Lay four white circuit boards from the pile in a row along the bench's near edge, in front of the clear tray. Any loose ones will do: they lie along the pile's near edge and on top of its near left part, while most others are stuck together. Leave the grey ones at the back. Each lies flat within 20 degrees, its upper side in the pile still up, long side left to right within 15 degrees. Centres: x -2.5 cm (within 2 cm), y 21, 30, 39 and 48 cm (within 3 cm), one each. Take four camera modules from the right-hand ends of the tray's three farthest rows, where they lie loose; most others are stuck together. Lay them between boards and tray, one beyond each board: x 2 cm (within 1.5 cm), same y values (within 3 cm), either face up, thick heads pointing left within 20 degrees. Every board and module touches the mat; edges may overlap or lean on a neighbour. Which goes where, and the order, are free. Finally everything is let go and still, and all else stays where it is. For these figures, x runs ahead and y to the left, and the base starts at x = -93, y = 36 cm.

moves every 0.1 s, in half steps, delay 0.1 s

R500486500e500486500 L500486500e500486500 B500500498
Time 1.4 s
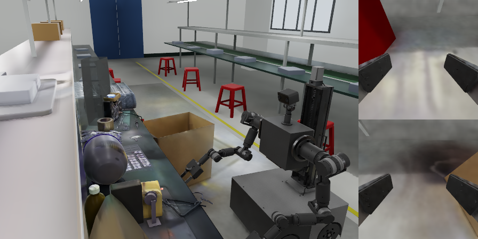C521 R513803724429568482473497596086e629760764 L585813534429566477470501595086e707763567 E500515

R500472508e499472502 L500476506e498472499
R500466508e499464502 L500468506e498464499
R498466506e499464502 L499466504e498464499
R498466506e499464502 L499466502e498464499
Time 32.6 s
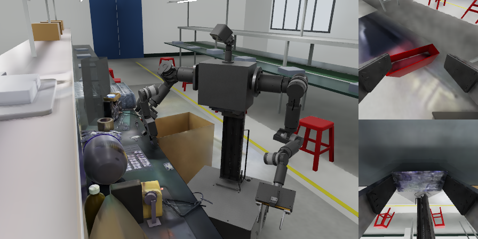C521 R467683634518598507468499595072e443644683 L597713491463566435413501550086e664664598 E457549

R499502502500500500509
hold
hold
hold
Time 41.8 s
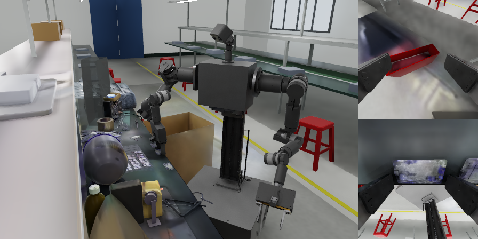C521 R478685614511599502468501595082e448640666 L597713491463566435413501550086e664664598 E457549

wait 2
R500480500500504500500
R500462500500508500500
R474458509502526501467
R448458519502542501467
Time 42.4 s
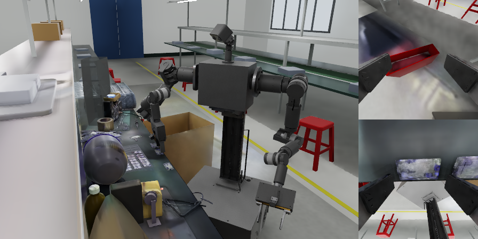C521 R476679615511599502478500597058e447639667 L597713491463566435413501550086e664664598 E457549

R414468534501560503490
R389480547503574503500
R381486551505576504500
R381486551503576503500
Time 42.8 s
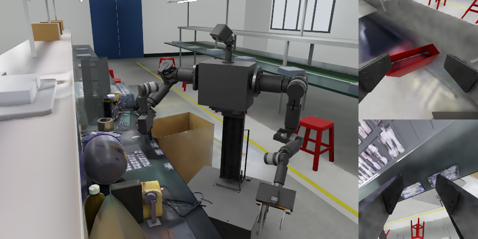C521 R457674622509600499522499597049e441638674 L598713491463566435413501550086e664664598 E457549

R382486549503576503500
R382484549503578503500
R381484551503578503500
R381484551503576503500
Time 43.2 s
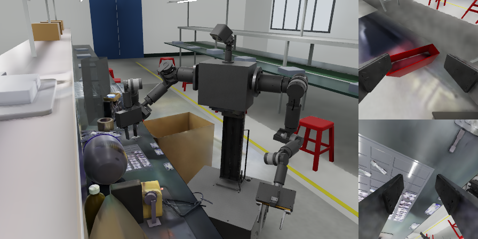C521 R431671632506600497574498567049e434636685 L598713491463566435413501550086e664664598 E457549

R384484550503576503500
R384484550503576503500
R384484550503576503500
R386484548503576503500
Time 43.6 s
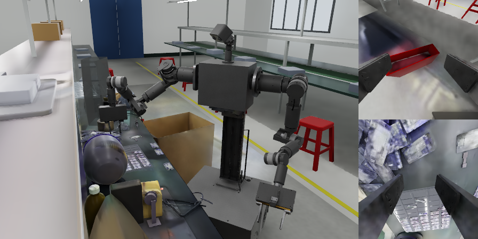C521 R402668644502600498600498507049e429631692 L597713491463566435413501550086e664664598 E457549

R411494537504560501500
R438502525502544501500
R469518511501526503500
R491530503499512502500
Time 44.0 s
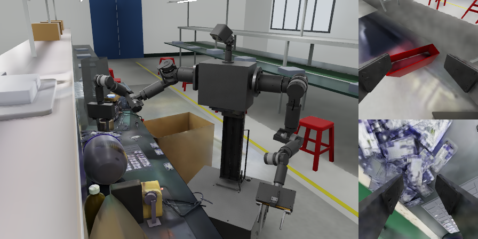C521 R388668650500600500596500473049e426627693 L597713491463566435413501550086e664664598 E457549

R497518501
hold
hold
hold
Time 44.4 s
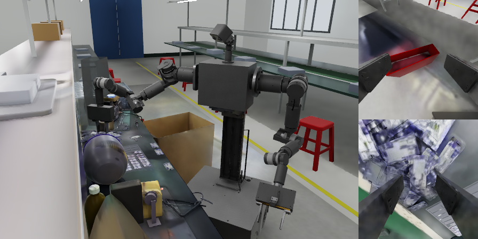C521 R387671651500600499595500469049e427628694 L597713491463566435413501550086e664664598 E457549

hold
R499520504502498501500
R496538507
R499540504
R499538502
R499520502501500498478
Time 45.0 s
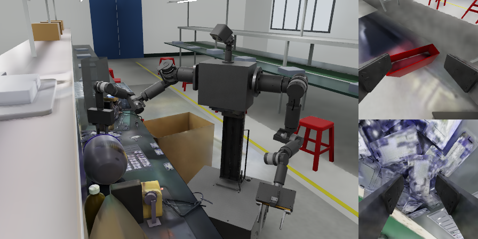C521 R387678651499600500595501470049e428630695 L597713491463566435413501550086e664664598 E457549

R500504500501500498478
R501500498500500500492
R500498500500500500492
R500488500500500500492
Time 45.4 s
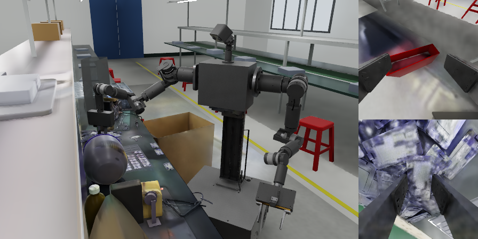C521 R387680651500600500595500469036e428630696 L597713491463566435413501550086e664664598 E457549

R500476500
R500470500
R500466500
R500480500
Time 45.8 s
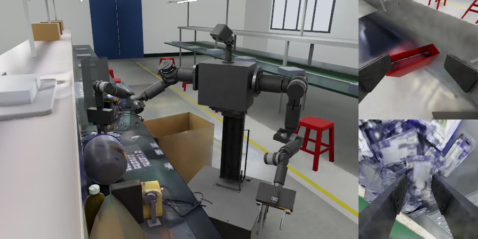C521 R387675651500600500595500470036e428629695 L597713491463566435413501550086e664664598 E457549

R500494500
hold
hold
R516500490500496500490
R531500480500494500490
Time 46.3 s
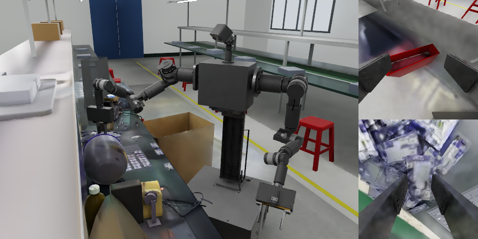C521 R388673650500600500596500471036e428629693 L597713491463566435413501550086e664664598 E457549

R556500463500490500490
R576500451500484500490
R596500440502480501490
R607500433503480499490
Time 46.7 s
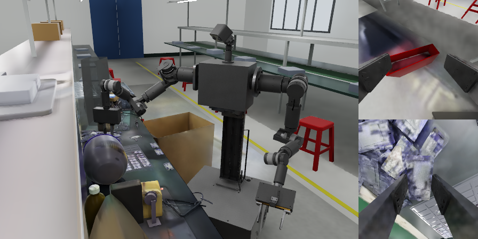C521 R401673642499600500598501479036e431633689 L597713491463566435413501550086e664664598 E457549

R610500430501478498490
R610500429502478501490
R610500429502478501490
R610498429500478500490
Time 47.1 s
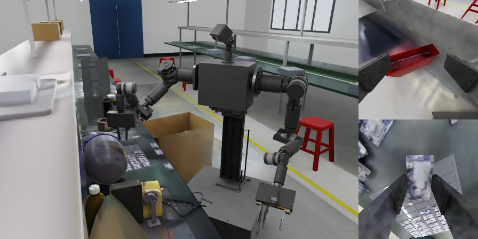C521 R428674625500600502600500497036e440638675 L597713491463566435413501550086e664664598 E457549

R610498429502478501490
R608498429503480499490
R610498429501480498490
R610500429502478501490
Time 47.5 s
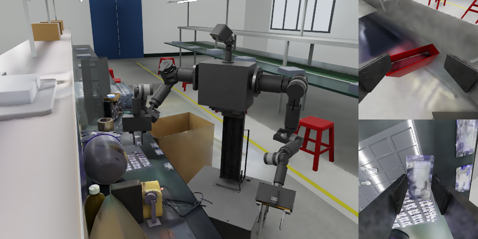C521 R452674610500600503599500512036e451638660 L597713491463566435413501550086e664664598 E457549

R610498429502478501490
R610496429500478500490
R594504439500480500490
R579510447500482500490
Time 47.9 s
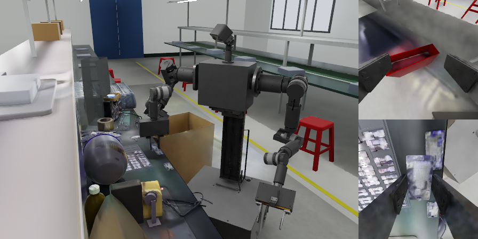C521 R473674597499600504597500526036e461635649 L597713491463566435413501550086e664664598 E457549

R549532469500490500490
R523552486
R508550496
R502538501502498501490
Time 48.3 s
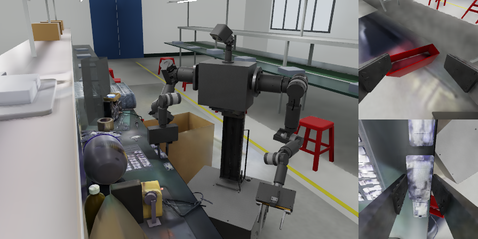C521 R482681591499600504595500532036e468635645 L597713491463566435413501550086e664664598 E457549

R500518500500498500514
R500502500500500500510e487494502
Re487492500
hold
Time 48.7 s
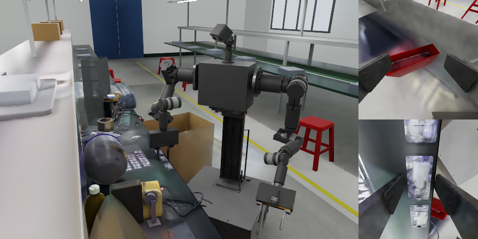C521 R482686591499600505594500533046e467636647 L597713491463566435413501550086e664664598 E457549

hold
hold
R498480499
R500462500
R465456510
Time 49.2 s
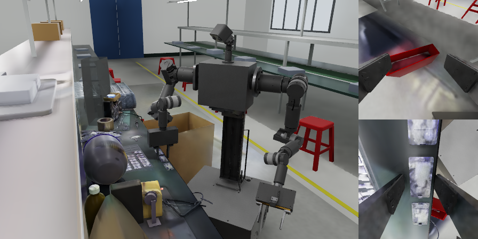C521 R481682591498600505595500533046e464635647 L597713491463566435413501550086e664664598 E457549

R432456523496500499500
R401474534494502498500
R381492540496504499500
R387496538
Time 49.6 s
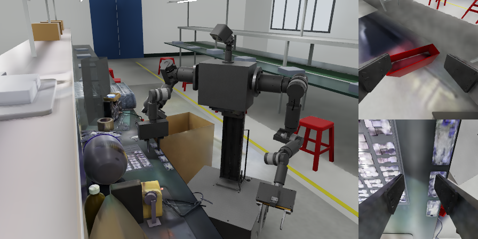C521 R465675596499600501595500533046e456634650 L598713491463566435413501550086e664664598 E457549

R404496533496504499500
R432498523e476506530
R455500515e491504516
R482500505
